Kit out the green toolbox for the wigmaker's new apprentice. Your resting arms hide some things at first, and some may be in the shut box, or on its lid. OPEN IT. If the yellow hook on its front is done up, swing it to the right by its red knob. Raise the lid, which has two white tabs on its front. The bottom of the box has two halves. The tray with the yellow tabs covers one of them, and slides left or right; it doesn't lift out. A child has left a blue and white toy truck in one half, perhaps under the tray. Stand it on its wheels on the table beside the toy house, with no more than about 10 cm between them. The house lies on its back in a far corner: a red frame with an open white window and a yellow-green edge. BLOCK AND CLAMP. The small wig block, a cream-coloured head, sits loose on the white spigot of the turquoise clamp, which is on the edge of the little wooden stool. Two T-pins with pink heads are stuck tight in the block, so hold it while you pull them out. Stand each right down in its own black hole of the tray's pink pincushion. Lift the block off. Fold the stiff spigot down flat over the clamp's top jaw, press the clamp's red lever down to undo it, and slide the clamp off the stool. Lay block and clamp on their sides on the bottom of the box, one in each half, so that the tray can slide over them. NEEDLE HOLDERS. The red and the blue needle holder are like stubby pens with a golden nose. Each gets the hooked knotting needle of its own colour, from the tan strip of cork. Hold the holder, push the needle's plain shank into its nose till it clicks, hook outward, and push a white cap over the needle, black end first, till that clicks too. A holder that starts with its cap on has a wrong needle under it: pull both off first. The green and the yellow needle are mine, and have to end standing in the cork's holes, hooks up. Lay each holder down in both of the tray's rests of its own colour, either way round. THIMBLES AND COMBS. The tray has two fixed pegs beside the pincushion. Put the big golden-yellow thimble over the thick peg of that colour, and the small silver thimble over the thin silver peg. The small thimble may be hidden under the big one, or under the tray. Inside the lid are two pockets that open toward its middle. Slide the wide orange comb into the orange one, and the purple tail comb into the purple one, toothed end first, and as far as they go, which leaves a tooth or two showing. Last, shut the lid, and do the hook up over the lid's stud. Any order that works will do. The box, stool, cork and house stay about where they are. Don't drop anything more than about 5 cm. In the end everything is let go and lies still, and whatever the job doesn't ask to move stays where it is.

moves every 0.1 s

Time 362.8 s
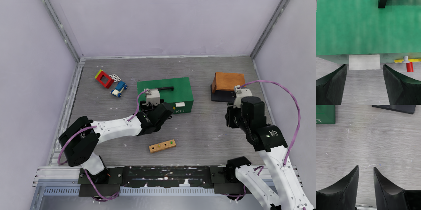C560 R574687343493565575600500510023 L489709363490551585599498513056

L501498501
L501498501
L501498501
L501498501
L501498501
L501498501
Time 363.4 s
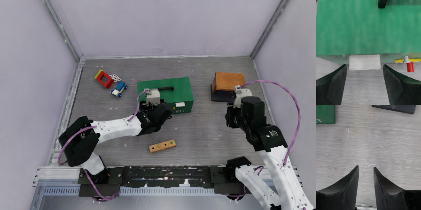C560 R574687343493565575600500510023 L489709363490551585599499512056

R490504511504502503500 L502492490
R479509522508504506500 L503486479
R470511529512506510500 L495480474
R465508534515508514500 L488473473501500497500
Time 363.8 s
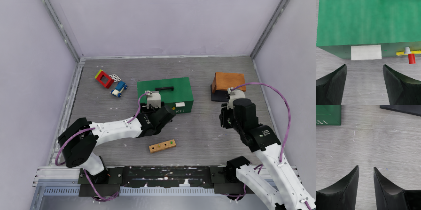C560 R568693345489563577599503512023 L489708358490552585599502511056

R464503535518511517500 L473469478501498496500
R463500534519512519500 L462472480499498498500
R461499528519512522500 L452480481496498501500
R462498524519512524500 L444488482493499503500
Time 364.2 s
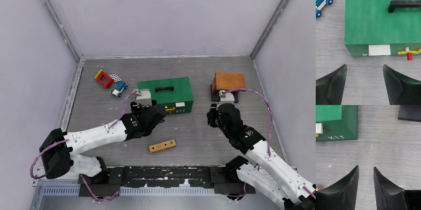C560 R556699351484552584599514509023 L480695354491550586599495513056

R464498518518512526500 L438492486488501505500
R465499514517511527500 L438494488483505505500
R468499509516511528500 L440496489481509504500
R470499506515510528500 L444498488480514503500
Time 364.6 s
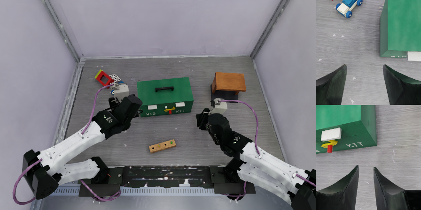C560 R545706352479540589595532508023 L457689354485557581598499519056

R472498505513509527505 L451499480483518501500
R473496505512509527505 L457498473487522499500
R474495507510508525500 L471499465491524498500
R475496507509507524500 L480503461494524499500
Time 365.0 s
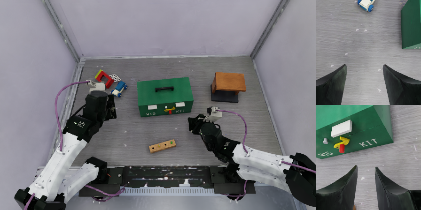C560 R537712351476531592588546508027 L438684348490562578599500513056

R475495509509507522500 L495511466494522499500
R474495509508506522500 L503516474493519499500
R472494510508505520500 L510516486493516499500
R471492511508505520500 L513515492494513498500
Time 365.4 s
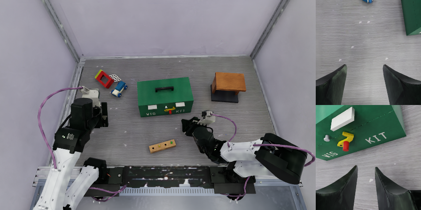C560 R530719352475527593584554507027 L433684341497564577600502502056

R470492513507505518500 L513512496496510497500
R468493514507504517500 L511510497497507497500
R466490518507504516500 L510509498498505497500
R465489520507504515500 L509508498498505497500
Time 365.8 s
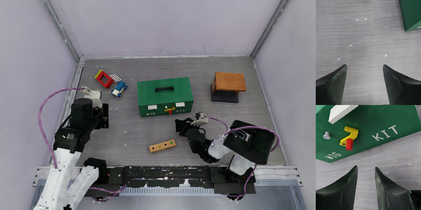C560 R522724355474524594580559507027 L434685340500565576600502498056

R472487516506504513500 L508507499499504497500
R479487512505503511500 L507503500500503497500
R488487507504503509500 L504500501
R493489505503503507500 L502498502
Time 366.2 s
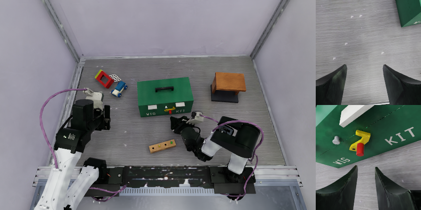C560 R517723358474520594577564508027 L436687339504567574600500495056

R495491504502503505500 L501497502
R495492503502502505500 L500497502
R495493503501502504500 L500497502
R495493503501502504500 L500498502
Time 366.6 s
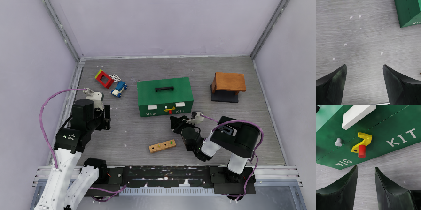C560 R516722359474518595576565508027 L436687340504566575600499494056

R496495502501502503500 L500498502
R498498501
hold
hold
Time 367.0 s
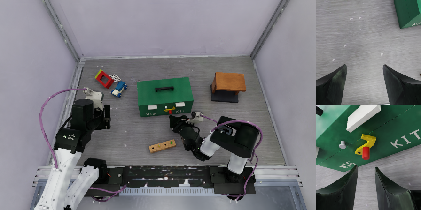C560 R515721359475517595574567507027 L436686340505566575600499494056

hold
hold
hold
R497501508
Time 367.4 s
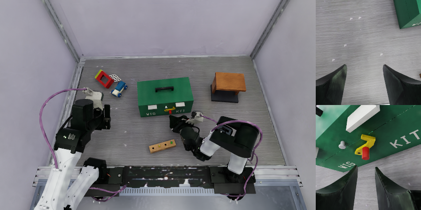C560 R515721359476517595574567507027 L436686340505566575600499495056

R495503515
R495503519501500500500
R496503518
R498502513
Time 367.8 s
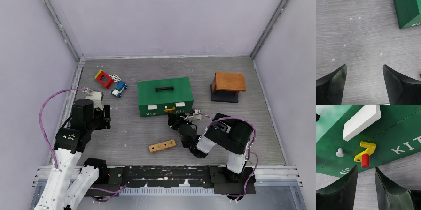C560 R514722364477517596573568506027 L436686340505566575600499495056

R497500509
R497500507
R498501506
R499501505500498498500
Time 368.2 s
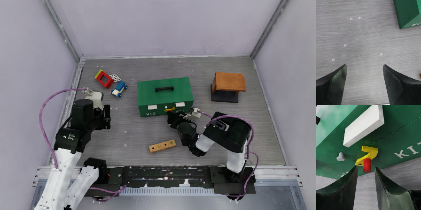C560 R513722366477516596573569506027 L436686340505566575600499495056

R500501503500498498500
R500501502500498498500
R500501502500498497500
R501501502500498497500
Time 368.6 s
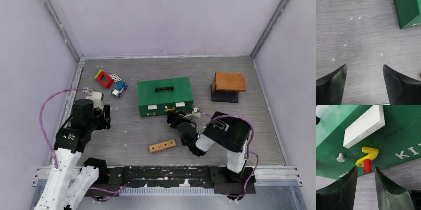C560 R513722366476516596573568507027 L436686340504566575600499495056

R501501502
hold
hold
hold
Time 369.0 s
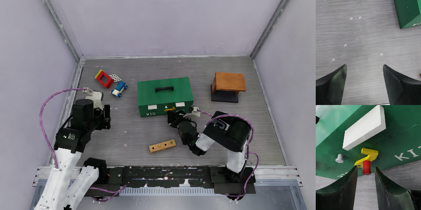C560 R513722366475516595574567508027 L436686340504566575600499495056

hold
hold
R500500500500501500472
R500499500500501501472
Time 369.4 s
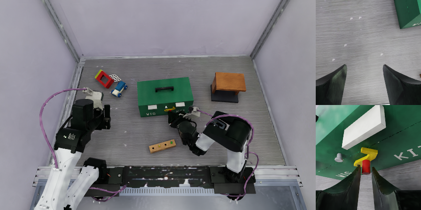C560 R513723366475517595574566508015 L436686340504566575600499495056

R500499500500501501482
R500499500500500501488
R500498500500500501488
R500498500500500501488
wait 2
R500498501500500497490
R500498502501501493490
